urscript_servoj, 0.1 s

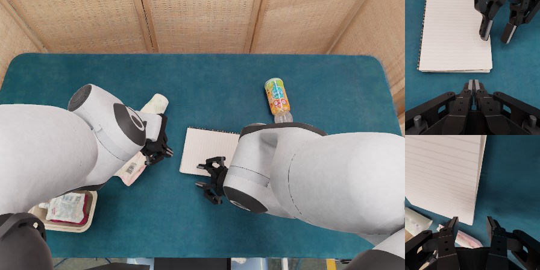R joints -5 15 31 -152 130 151 -68, 355 2 43, 28 65 -71, -93 0 -37, 42. L joints -30 9 18 -147 -59 144 89, 410 110 73, -4 -45 -89, -100 7 1, 1. Camera 169 -10 868, 36 2 -93, 8 -100 1
servoj([-0.0935, 0.2667, 0.5457, -2.6508, 2.2755, 2.6401, -1.1792]) # right
rq_move(130) # right
servoj([-0.5207, 0.1574, 0.3144, -2.5678, -1.0223, 2.5197, 1.5561]) # left
rq_move(251) # left

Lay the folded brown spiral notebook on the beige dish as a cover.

servoj([-0.2789, 0.2749, 0.5000, -2.6344, 1.7668, 2.3986, -0.8419]) # right
rq_move(251) # right
servoj([-0.6061, 0.1664, 0.3173, -2.5565, -0.7988, 2.6529, 1.2734]) # left
rq_move(254) # left
